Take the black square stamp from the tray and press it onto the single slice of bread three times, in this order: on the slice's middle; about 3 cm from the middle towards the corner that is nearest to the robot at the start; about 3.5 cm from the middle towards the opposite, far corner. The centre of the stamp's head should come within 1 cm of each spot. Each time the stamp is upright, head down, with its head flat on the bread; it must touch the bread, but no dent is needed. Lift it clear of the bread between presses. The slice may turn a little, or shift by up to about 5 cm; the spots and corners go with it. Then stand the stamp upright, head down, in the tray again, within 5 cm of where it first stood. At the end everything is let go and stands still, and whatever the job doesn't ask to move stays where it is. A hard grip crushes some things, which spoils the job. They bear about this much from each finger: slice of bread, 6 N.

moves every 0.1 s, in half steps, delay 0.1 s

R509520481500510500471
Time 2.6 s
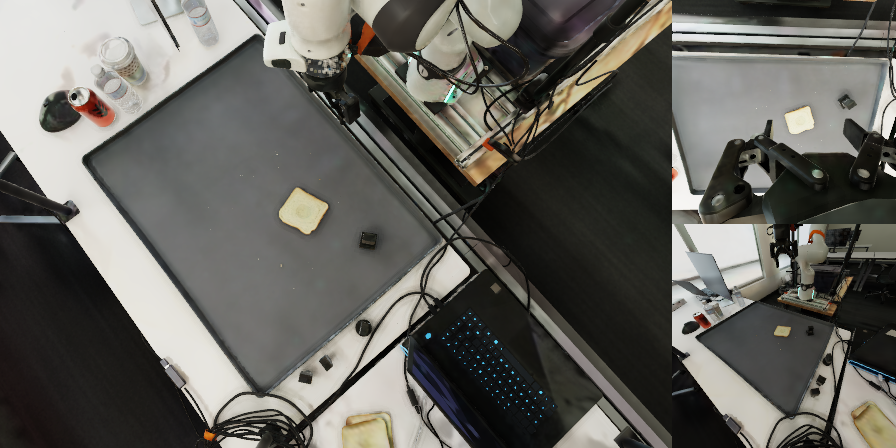C578 R493692347505600502566498425089e582607423

R520540461501520502471
R521542456501520502475
R527554444501524502485
R528558438501528502500
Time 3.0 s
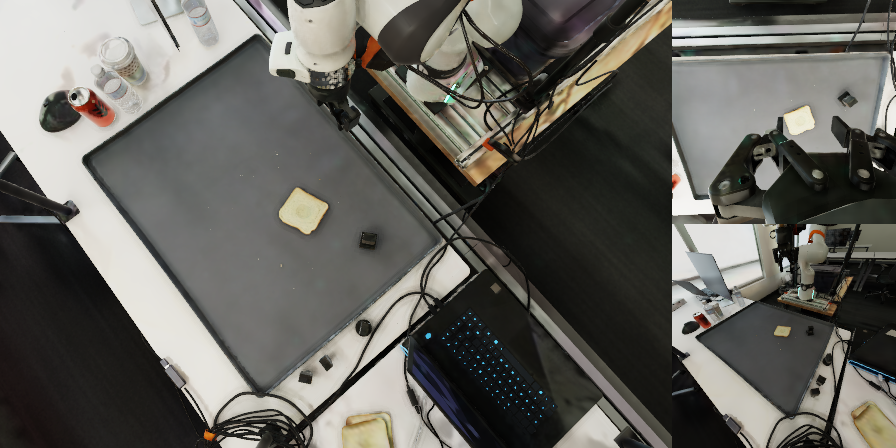C578 R495695345505600502562499422064e582607422

R530564431499534502500
R525552443498528501500
R527554442498528501500
R526556440498530501500
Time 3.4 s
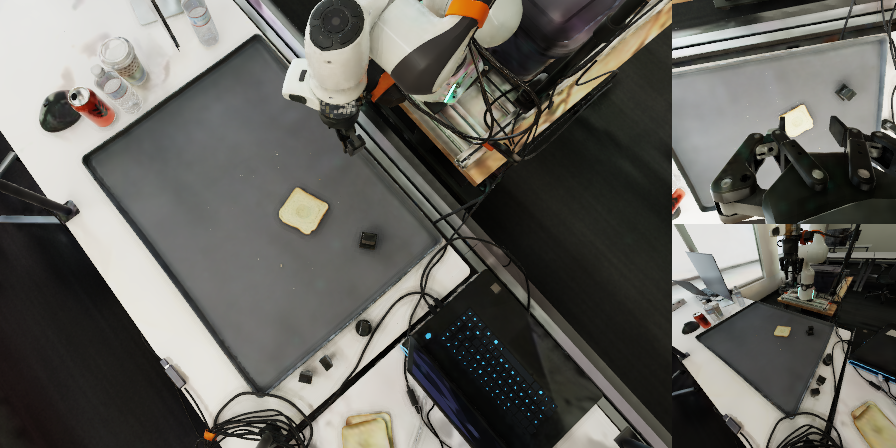C578 R499704336504600502552500414060e580605418

R530562433498534501500
R525550445500528500500
R527554442500528500500
R528556438500530500500
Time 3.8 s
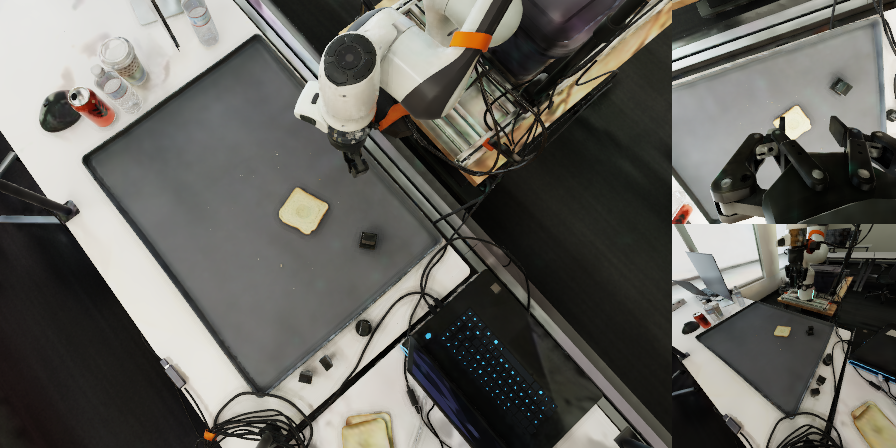C578 R503713328503600501538500408060e576604413

R532564430498534501500
R527552442498528501500
R527556442500528500500
R526558440500530500500
